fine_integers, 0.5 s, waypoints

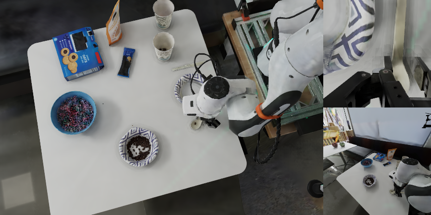R 363 156 22, 0 1 -100, -50 86 1, 31. Camera 590 391 1126, -7 -28 -96, -97 26 0
36300,15634,2158,-8187,30299,141,3051

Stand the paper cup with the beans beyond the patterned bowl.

36879,13913,6803,-10197,30697,-1705,2960
